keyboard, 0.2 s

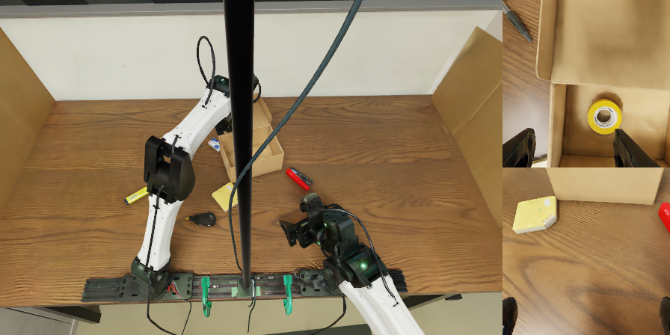R 134 797 361, -50 52 69, 84 12 53, 91. L -68 729 638, -13 92 38, 93 -1 37, 50. Camera 907, 1 83 55, 100 -1 0

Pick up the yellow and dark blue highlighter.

L> a24 r12 s8 e5 x3
